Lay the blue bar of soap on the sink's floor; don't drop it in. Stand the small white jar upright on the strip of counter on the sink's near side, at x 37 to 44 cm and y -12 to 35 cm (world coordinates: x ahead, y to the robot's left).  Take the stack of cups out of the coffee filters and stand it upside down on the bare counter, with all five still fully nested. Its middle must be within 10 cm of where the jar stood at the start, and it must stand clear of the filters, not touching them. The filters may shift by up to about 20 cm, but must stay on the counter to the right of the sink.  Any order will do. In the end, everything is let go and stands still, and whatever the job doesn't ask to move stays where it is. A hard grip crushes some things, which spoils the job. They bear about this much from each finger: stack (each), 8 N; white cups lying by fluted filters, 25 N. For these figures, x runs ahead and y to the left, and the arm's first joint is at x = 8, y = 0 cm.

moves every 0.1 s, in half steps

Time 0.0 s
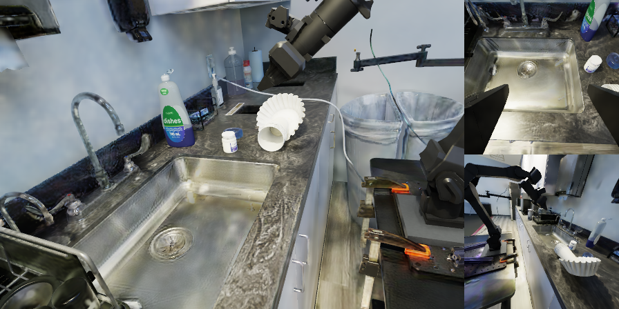C527 R511532390429566525535503593087

R496510513
R490518524500502500500
R480540553499508496500
R470556574497510492500
R466572595496514487493
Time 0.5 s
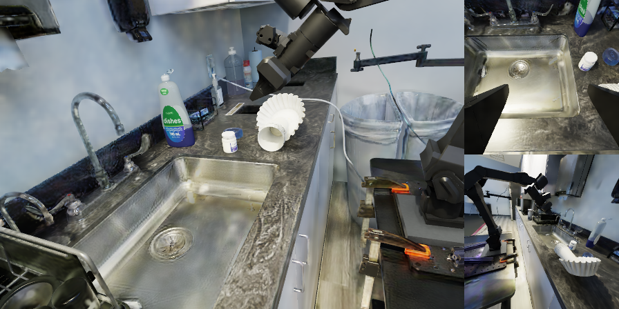C527 R506541402433569527541504591084

R463576604497518486493
R462576608496518485492
R461576609494518486500
R461574609493516487494
R462574608493514487500
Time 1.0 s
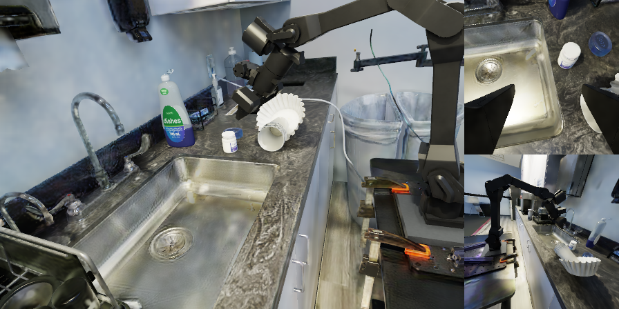C527 R498561428447578532554503584071

R463570601493512487500
R466568595494510489500
R469560575496506490500
R474552561496504493500
R481536537
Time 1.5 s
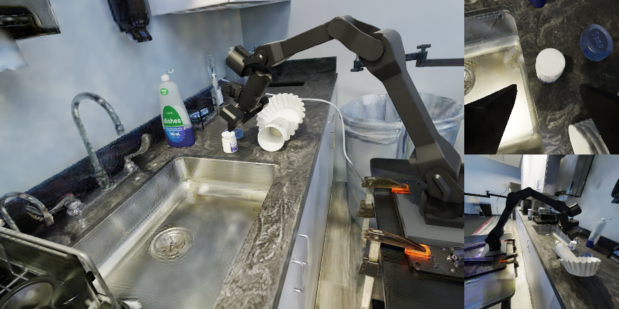C527 R491577448455584531560502580069

R486526523
R492512509
R496504504
hold
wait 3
R490514504
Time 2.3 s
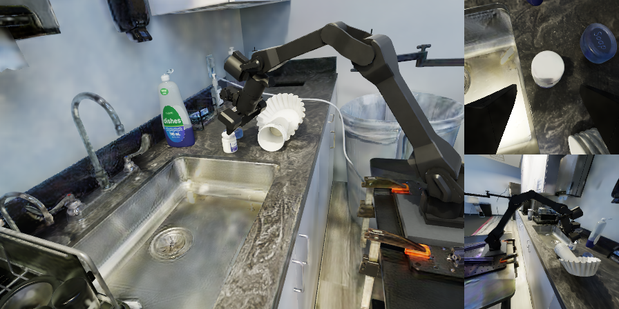C527 R489580450456584531560502580069

R483528514
R473548522
R468560527
R473550522
R480534514
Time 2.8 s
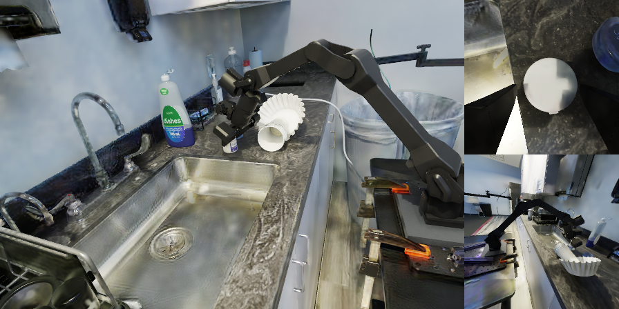C527 R483592454456584531560502580069

R490514507501502501495
R494504503501502501495
R500500500500500500492
R501500499500500500492
R501500501500500500492
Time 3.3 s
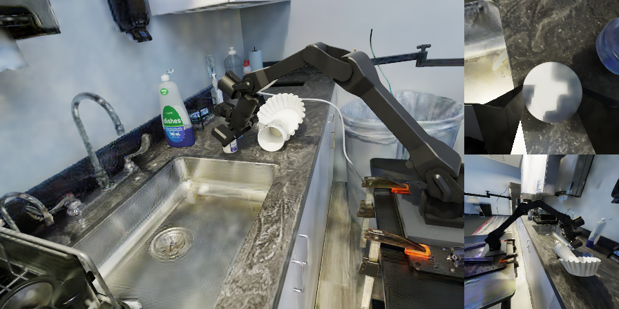C527 R482593455455584531560502580051

R501500501501500499492
R499500499500500500492
R500500500500500500492
R501502501500500500492
R500502500500500500495
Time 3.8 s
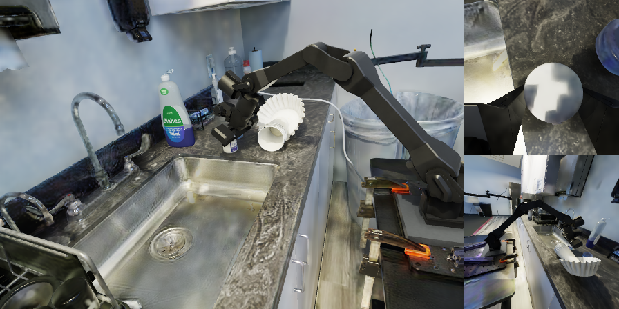C527 R482593455455584531560502580045

R501502499500500500492
R500500500500500500495
R500500500500500500495
R499498499500500500506
hold
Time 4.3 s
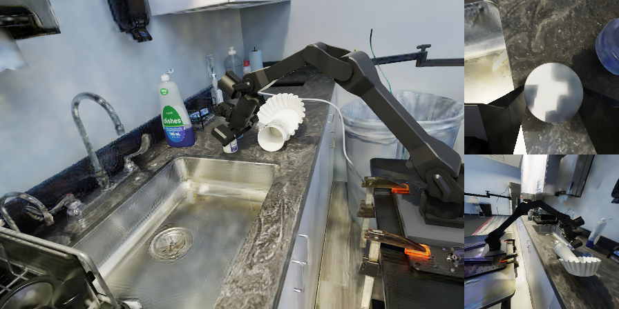C527 R482593455455584531560502580045

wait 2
R503486497
R507470493
R521456462
R536450434501502499500
R555472406
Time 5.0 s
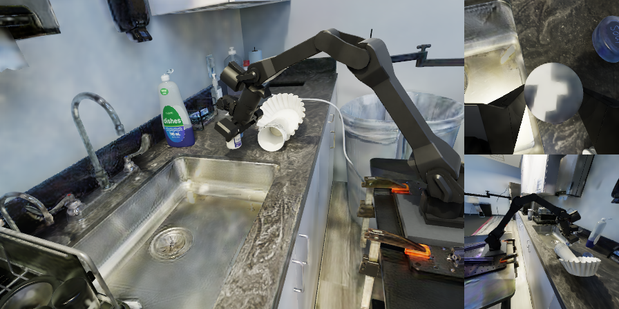C527 R488585445457584531560501580045

R565488390499502496500
R575500386
R575504389
R579508390
R579510393
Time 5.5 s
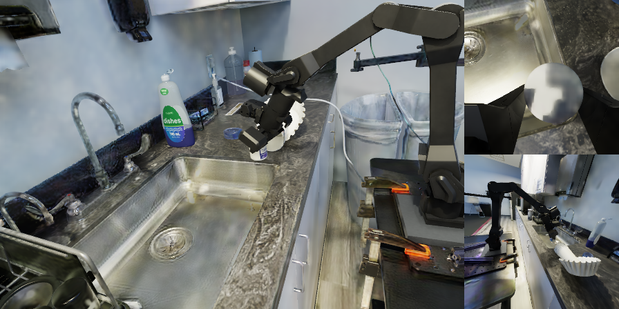C527 R506584417458585532561500579045

R576516398500500503500
R572522406497498503500
R557530430
R542538448
R522536471500500503500
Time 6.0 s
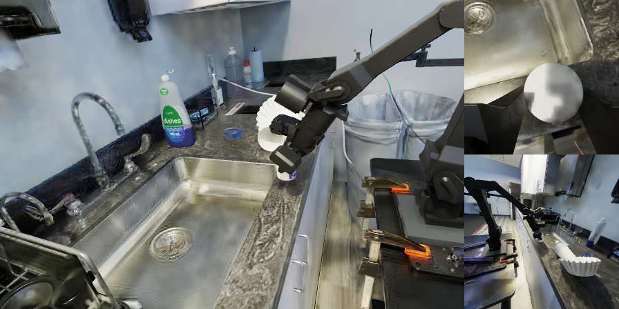C527 R521591399457585531560501580045

R510530487
R503514497
hold
hold
hold
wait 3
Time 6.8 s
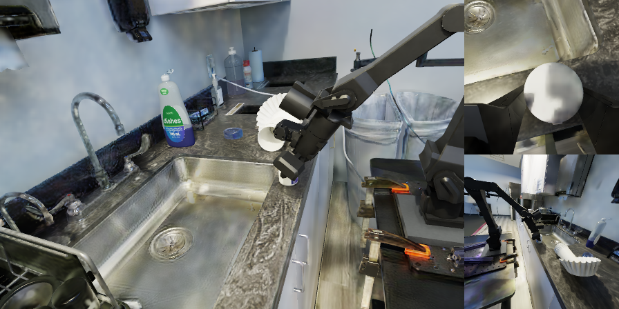C527 R521593398455584531560502580045

R500502500500500500523
R500498500500500500523
R500498500500500500515
R497496503
R497496503
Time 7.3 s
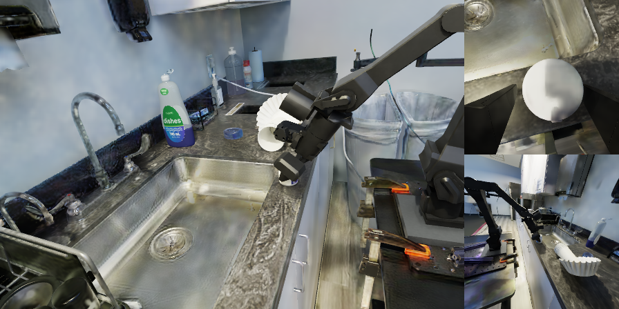C527 R522593398456584531560502580069

hold
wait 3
R503482497
R506464494
R492434509500496503500
R478416520500494503500
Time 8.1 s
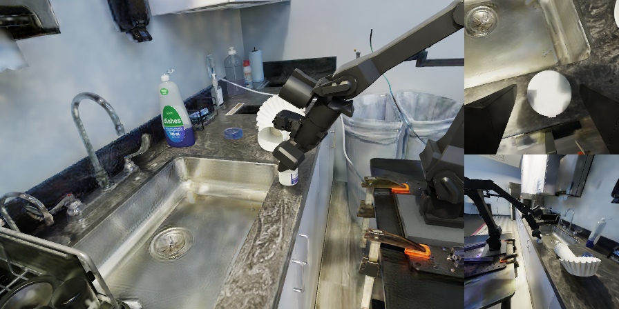C527 R520584399455584531559503580069

R441422552502490510500
R413442575503488511500
R404464599504488513500
R404474605504486513500
R420488620507490513500
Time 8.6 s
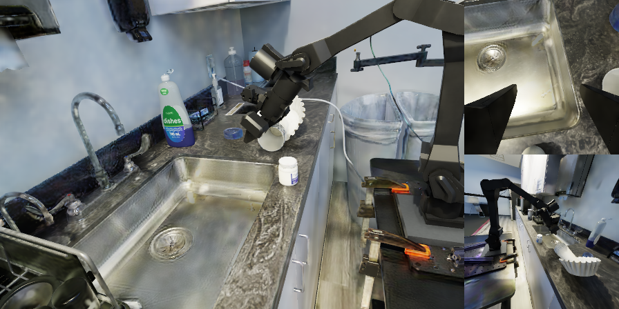C527 R499573420444578527551506586069

R431494628507492513500
R448502634507494513504
R460508639509496511500
R469512640511496511500
R475516643511496511500
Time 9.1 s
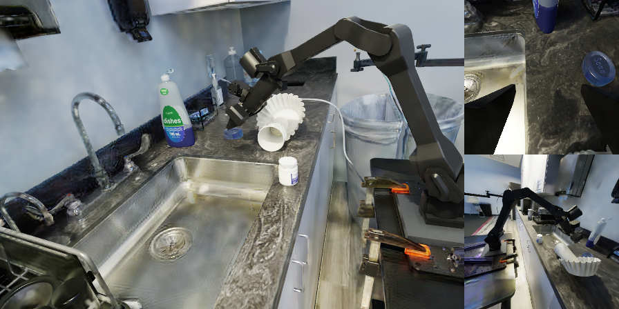C527 R488576455434569530546505588072

R479522636510496510500
R482526630510496510500
R485526605510496507500
R489528586509496506500
R491526552504496504500
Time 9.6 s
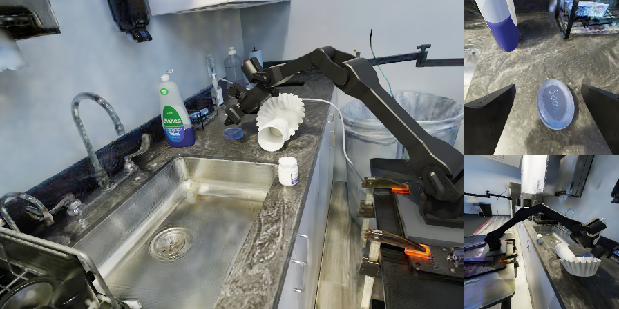C527 R484583482429562533543502590072

R496524533
R499516513
R499508504
hold
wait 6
R500514500
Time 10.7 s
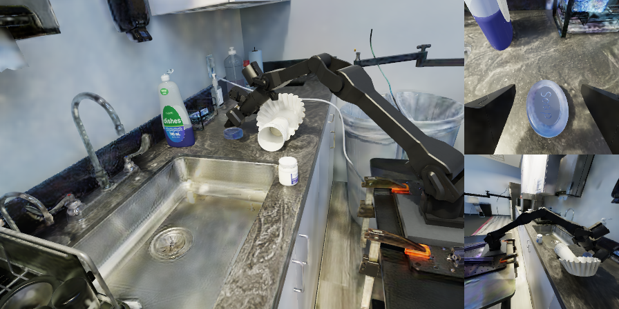C527 R484586485428561532542502591072

R500526500
R499544501
R497554503
R497544500
R499532499
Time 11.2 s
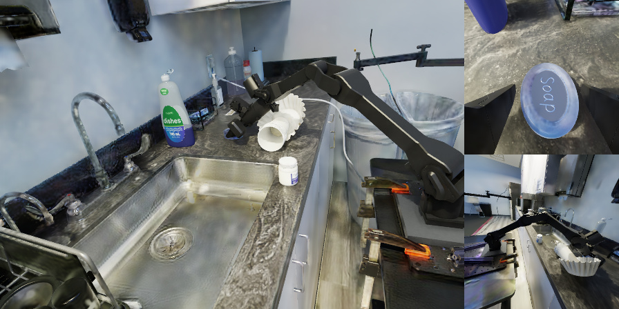C527 R484596484428562532542502591072

R500514500503500500495
R500504500503500500495
R500502500500500500491
R500498500500500500491
R499496501500500500491
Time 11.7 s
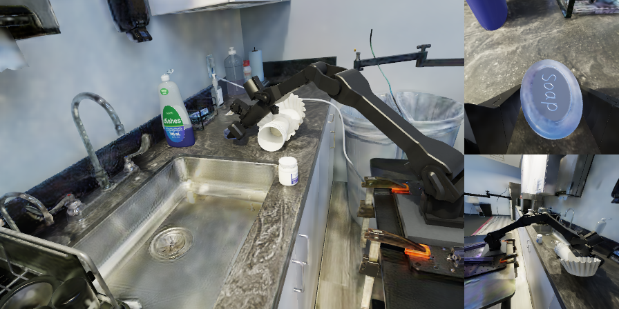C527 R483597484428561532542502591055

R500500500500500500491
R501500501500500500495
R499502499500500500491
R500500500500500500491
R501500501500500500495
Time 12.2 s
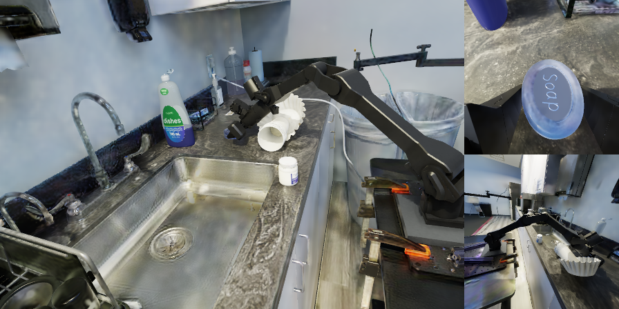C527 R483597484428561532542502591053

R501500501500500500491
R500500500500500500495
R500498500500500500495
R500500500500500500495
R500500500500500500506
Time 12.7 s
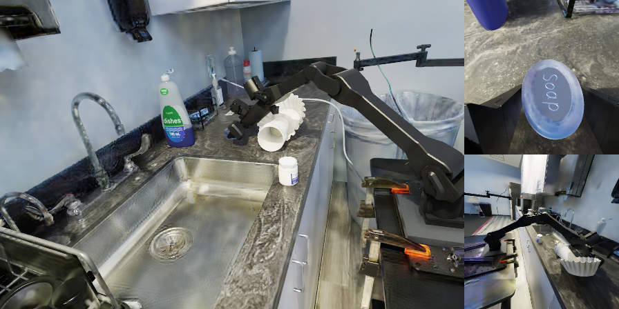C527 R483597484428561532542502591052

hold
hold
R497482497
R496466493
R478452473
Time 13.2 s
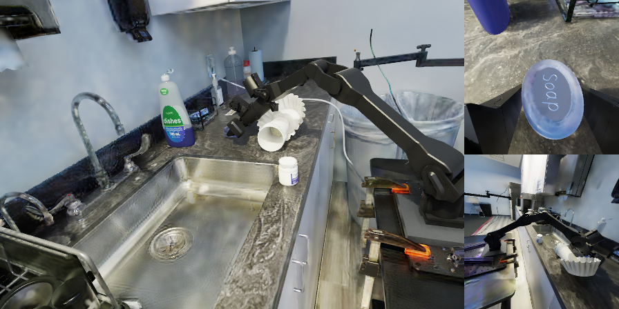C527 R483594483428562532542501591053

R463442455500496500500
R438464420500494497500
R421480398500492497500
R418498381501494496500
R425506377501494496500
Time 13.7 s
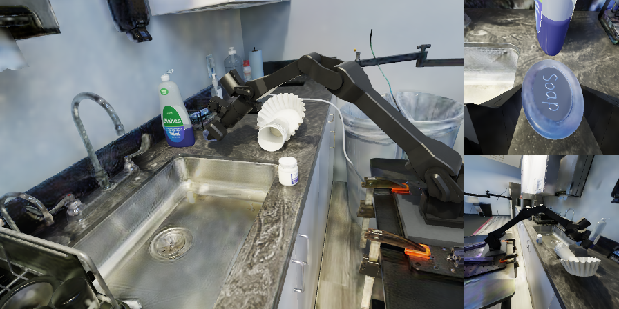C527 R466588461428564528536500593053

R433514374
R439520371501498499500
R444542376
R447562382501498501500
R456596410499498504500
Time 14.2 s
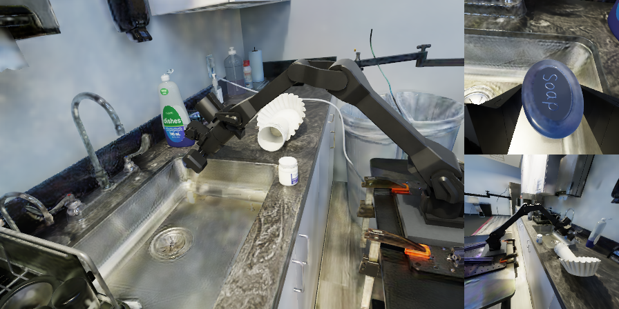C527 R451597430428563528534497594053

R464618434494500506500
R475630462494502506500
R483630478496502504500
R489608492
R494590497
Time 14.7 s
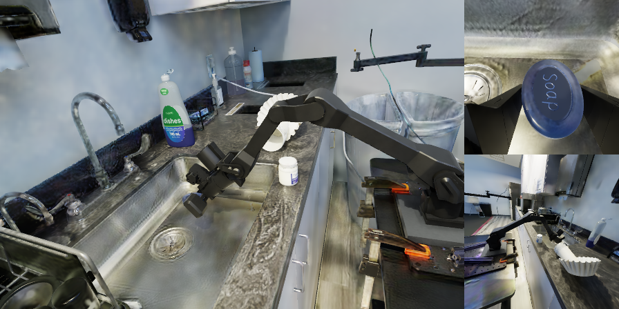C527 R447628422426562526535501594053

R496558499
R497538500
R499518501
R499504501
hold
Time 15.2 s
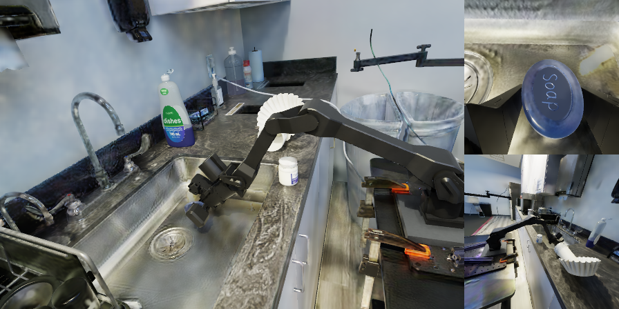C527 R447634422426562527535501594053

hold
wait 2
R499498501499500501520
R500498500499500501520
R500498500500500500513
hold
